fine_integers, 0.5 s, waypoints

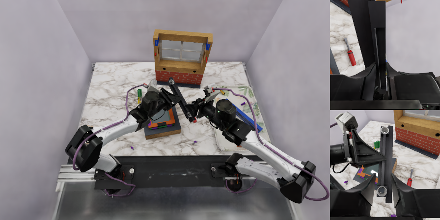R 256 -86 260, 79 58 -21, 54 -81 -21, 33. L 310 -32 228, 71 -67 -22, -8 -39 92, 20. Camera -167 47 949, 50 -1 -87, -2 -100 0
25623,-8620,26040,-20623,-4410,-15535,3287,30991,-3192,22755,18192,4398,8233,1992

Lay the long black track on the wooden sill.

25635,-8628,26059,-20623,-4410,-15535,3185,31580,-3308,25695,17149,4387,8770,0
